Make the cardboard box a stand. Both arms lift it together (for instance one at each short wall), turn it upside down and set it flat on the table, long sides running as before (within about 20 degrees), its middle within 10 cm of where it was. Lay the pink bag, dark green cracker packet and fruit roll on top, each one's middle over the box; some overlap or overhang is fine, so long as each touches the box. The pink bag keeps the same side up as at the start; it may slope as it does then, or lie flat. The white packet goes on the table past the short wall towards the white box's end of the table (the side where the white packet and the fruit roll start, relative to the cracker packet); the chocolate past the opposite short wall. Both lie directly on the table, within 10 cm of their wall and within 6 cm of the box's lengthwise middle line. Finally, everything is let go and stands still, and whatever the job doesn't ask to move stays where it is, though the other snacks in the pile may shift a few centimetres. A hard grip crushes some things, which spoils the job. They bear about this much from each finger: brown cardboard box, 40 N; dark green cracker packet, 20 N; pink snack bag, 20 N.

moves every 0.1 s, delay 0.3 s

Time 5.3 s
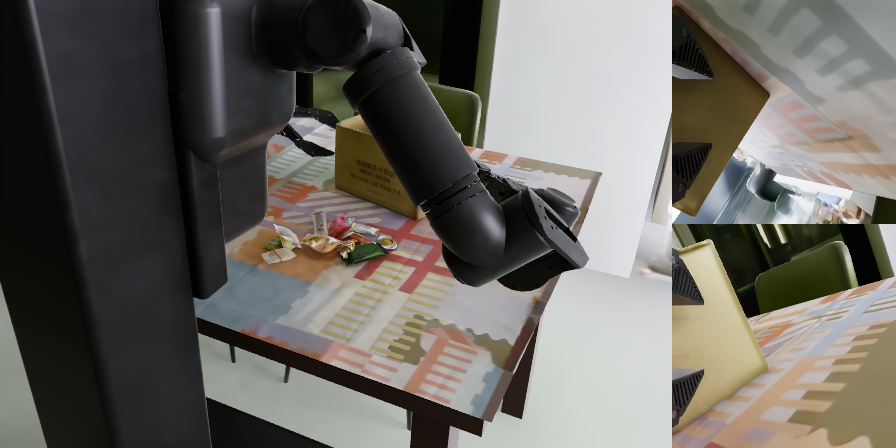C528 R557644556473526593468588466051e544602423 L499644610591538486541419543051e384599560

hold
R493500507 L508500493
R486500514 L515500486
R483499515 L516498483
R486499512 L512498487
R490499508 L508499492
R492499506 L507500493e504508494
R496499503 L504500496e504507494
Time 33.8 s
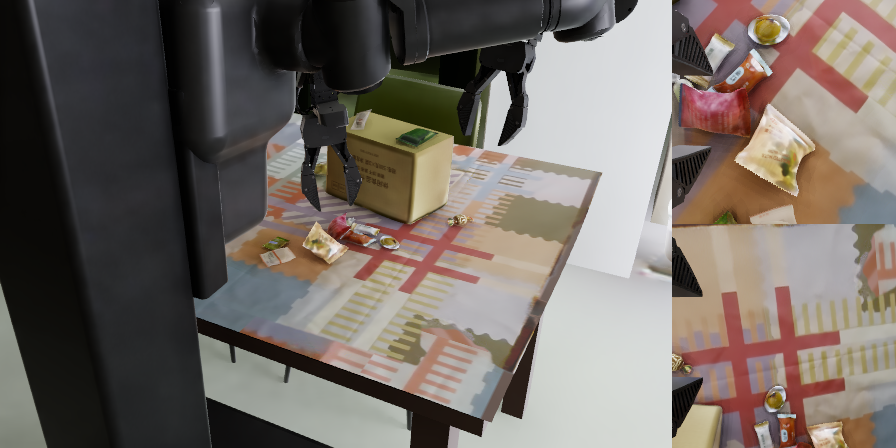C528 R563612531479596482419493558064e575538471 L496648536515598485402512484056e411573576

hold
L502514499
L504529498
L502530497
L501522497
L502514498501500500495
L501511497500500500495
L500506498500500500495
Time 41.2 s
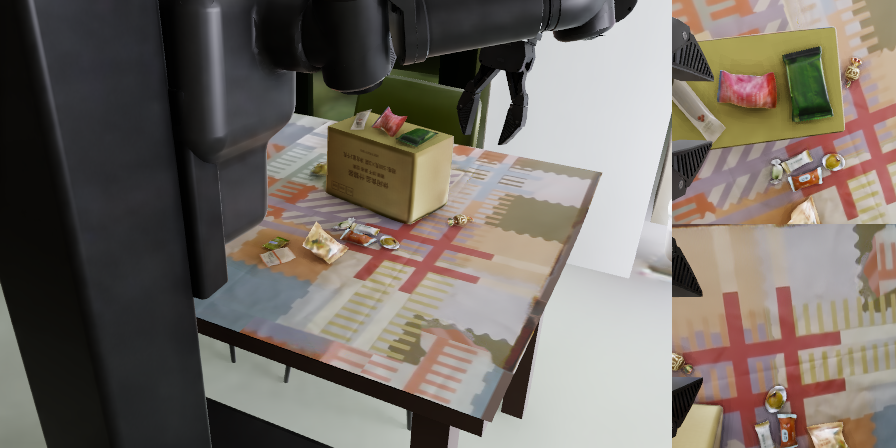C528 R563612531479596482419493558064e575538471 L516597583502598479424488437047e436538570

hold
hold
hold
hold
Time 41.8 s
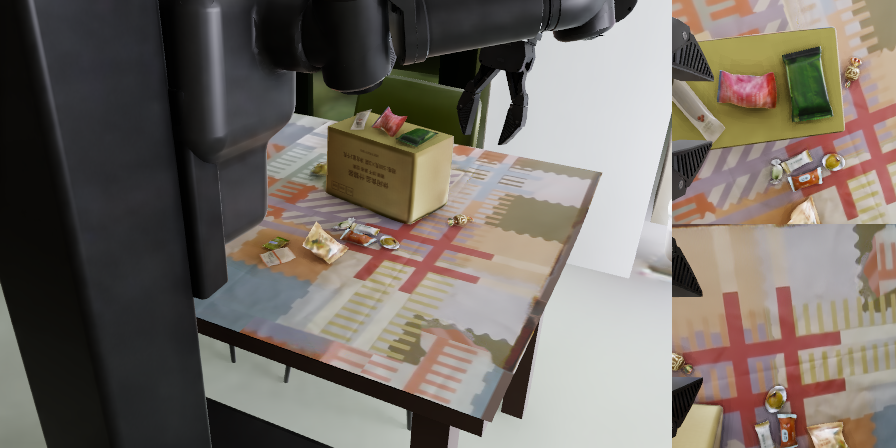C528 R563612531479596482419493558064e575538471 L516597583502598479424488437047e436538570

done
